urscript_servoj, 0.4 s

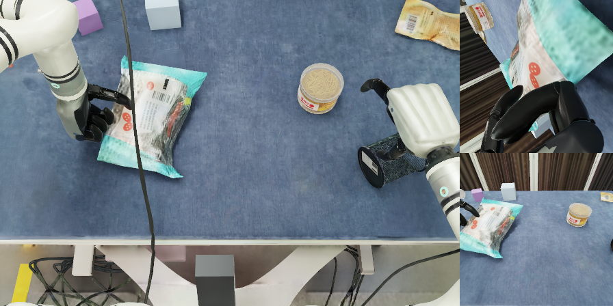R joints 18 -70 3 -115 -76 76 -31, 341 -233 183, 21 58 -79, 87 26 42, 96, tips -35 74 132, -45 158 134, -44 80 83, -55 83 62, -71 78 51. L joints -59 -92 -56 -47 -81 75 65, 427 193 65, 48 -72 -50, 3 58 -81, 34, tips 24 94 114, 50 123 138, 49 78 90, 57 81 65, 73 78 54. Camera -3 -2 850, 40 0 -92, 0 -100 0
servoj([0.3206, -1.2214, 0.0576, -2.0140, -1.3216, 1.3193, -0.5402]) # right
rq_move(0) # right
set_thumb([-0.035, 0.074, 0.132]) # right
set_index([-0.045, 0.158, 0.134]) # right
set_middle([-0.044, 0.080, 0.083]) # right
set_ring([-0.055, 0.083, 0.062]) # right
set_little([-0.071, 0.078, 0.051]) # right
servoj([-1.0296, -1.6128, -0.9695, -0.8275, -1.4152, 1.3060, 1.1352]) # left
rq_move(165) # left
set_thumb([0.024, 0.094, 0.114]) # left
set_index([0.050, 0.123, 0.138]) # left
set_middle([0.049, 0.078, 0.090]) # left
set_ring([0.057, 0.081, 0.065]) # left
set_little([0.073, 0.078, 0.054]) # left

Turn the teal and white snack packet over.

servoj([-1.0173, -1.6071, -1.0002, -0.8164, -1.4469, 1.3058, 1.1737]) # left
rq_move(220) # left
set_thumb([0.021, 0.097, 0.109]) # left
set_index([0.049, 0.116, 0.136]) # left
